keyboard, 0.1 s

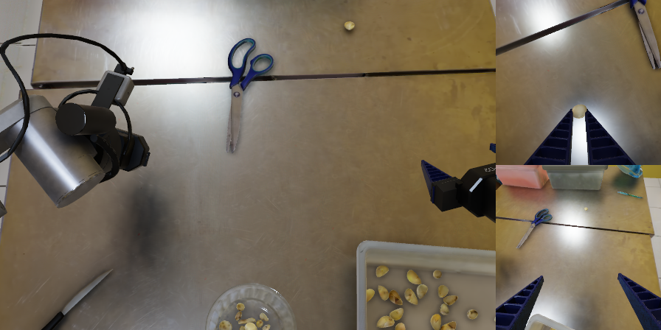R 302 632 291, -24 61 75, 96 4 27, 103. L -185 787 377, 13 87 48, 95 2 -30, 18. Camera 864, 2 92 40, 100 -2 0

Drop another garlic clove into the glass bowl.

L> d15 r5 s22 k1 e2 x7
